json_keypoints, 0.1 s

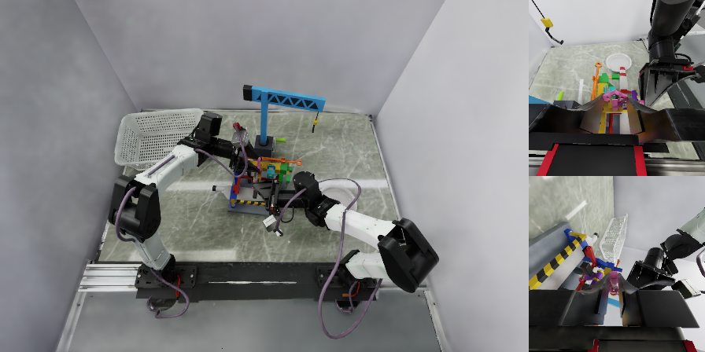R 250 7 187, 16 95 -28, 0 29 96, 16. L 327 2 222, -13 -97 -21, -99 14 0, 45. Camera -150 -2 952, 50 -2 -86, 0 -100 2
{"right": {"points": [230.8, -106.7, 221.1, 250.0, 1.6, 170.0, 250.1, 11.8, 204.1]}, "left": {"points": [342.9, 118.6, 247.4, 294.7, 6.7, 222.3, 359.3, -2.1, 222.2]}}

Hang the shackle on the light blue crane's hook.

{"right": {"points": [232.8, -108.6, 218.5, 253.2, 2.9, 178.0, 253.1, 8.1, 197.3]}, "left": {"points": [343.0, 118.6, 247.3, 317.1, 3.7, 222.3, 336.9, 1.0, 222.3]}}
